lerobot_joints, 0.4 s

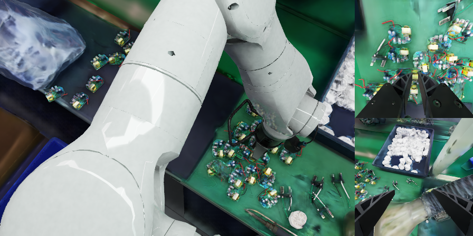R joints -21 12 0 -131 96 37 -20, 357 -316 229, 53 14 -83, 25 -97 -1, 89. L joints -7 -81 55 -91 -80 34 -11, 355 68 40, 1 -1 -100, -100 0 -1, 19. Camera 39 141 805, 31 20 -93, 55 -83 0
{"right_j1.pos": -21.2, "right_j2.pos": 11.9, "right_j3.pos": -0.2, "right_j4.pos": -130.7, "right_j5.pos": 95.9, "right_j6.pos": 36.6, "right_j7.pos": -19.6, "right_grip.pos": 99, "left_j1.pos": -7.2, "left_j2.pos": -80.7, "left_j3.pos": 55.2, "left_j4.pos": -91.5, "left_j5.pos": -79.9, "left_j6.pos": 34.1, "left_j7.pos": -10.7, "left_grip.pos": 21}

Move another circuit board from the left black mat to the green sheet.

{"right_j1.pos": -21.2, "right_j2.pos": 11.9, "right_j3.pos": -0.2, "right_j4.pos": -130.7, "right_j5.pos": 95.9, "right_j6.pos": 36.6, "right_j7.pos": -19.6, "right_grip.pos": 99, "left_j1.pos": -6.9, "left_j2.pos": -80.9, "left_j3.pos": 55.2, "left_j4.pos": -91.1, "left_j5.pos": -79.8, "left_j6.pos": 34.1, "left_j7.pos": -10.8, "left_grip.pos": 0}
